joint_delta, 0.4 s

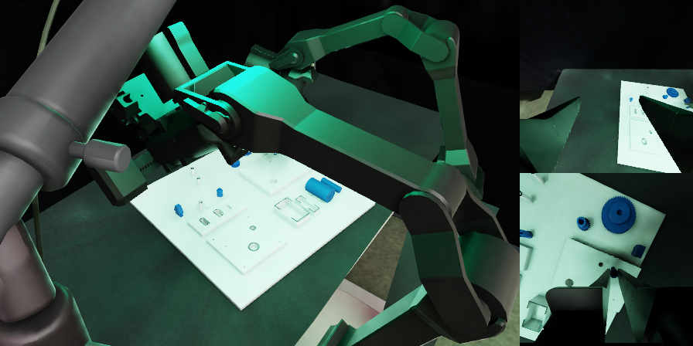R joints 13 112 86 -52 0 0, 403 -158 61, 20 4 -98, 22 -98 0, 9. L joints 0 69 74 -44 1 -1, 349 248 289, 79 -1 -62, 0 -100 2, 86. Camera -68 533 652, 46 -62 -63, -80 -60 0

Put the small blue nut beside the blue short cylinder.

R334437400531494497491
